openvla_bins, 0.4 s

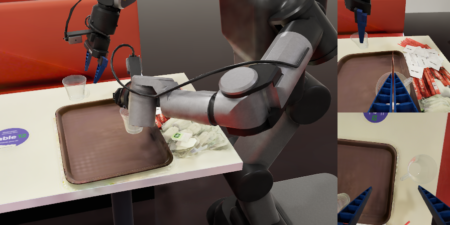R -264 -133 1353, -31 87 37, -44 -48 76, 100. L -111 -50 1221, -20 -10 98, 98 -12 18, 2. Camera 739, 0 -85 -53

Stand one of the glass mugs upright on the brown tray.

101 117 152 128 152 143 254 128 143 138 128 128 128 0
